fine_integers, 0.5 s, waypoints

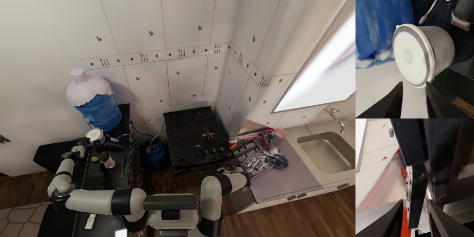R 402 -478 -19, 62 -78 -9, 14 22 -96, 30. L 449 579 272, 77 12 -63, -62 -10 -77, 26. Camera -104 -34 1159, 63 1 -77, -2 -100 -3
40182,-47849,-1900,-4044,19141,-16029,2979,44880,57880,27221,-18044,15346,-7337,2636

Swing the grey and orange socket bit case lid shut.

42003,-49387,-1852,-4085,19099,-15840,3108,44894,57872,27231,-18024,15358,-7324,2760
